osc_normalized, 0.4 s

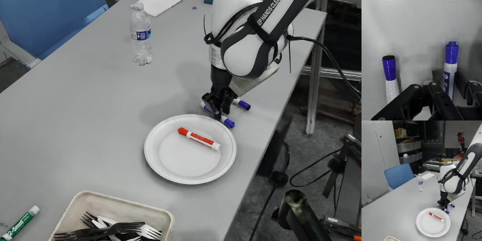R 530 -113 23, -1 1 -100, 38 92 0, 30. Camera 309 618 732, 30 -65 -70, -91 -42 0

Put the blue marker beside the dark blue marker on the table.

[0.007, 0.002, -0.002, 0.000, 0.000, 0.000, 0.31]
